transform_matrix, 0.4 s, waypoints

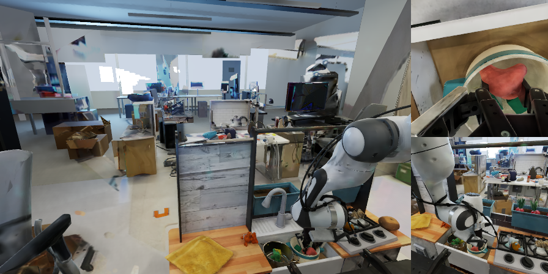R 580 -106 -42, -1 -2 -100, 11 99 -2, 38. Camera -41 463 711, 95 -13 -28, -14 -99 0
matrix: -0.993 0.114 -0.009 0.580 0.114 0.993 -0.018 -0.106 0.007 -0.019 -1.000 -0.042; gripper: 0.038

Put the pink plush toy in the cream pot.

matrix: -0.997 0.075 -0.004 0.580 0.075 0.997 -0.003 -0.100 0.004 -0.004 -1.000 -0.042; gripper: 0.000
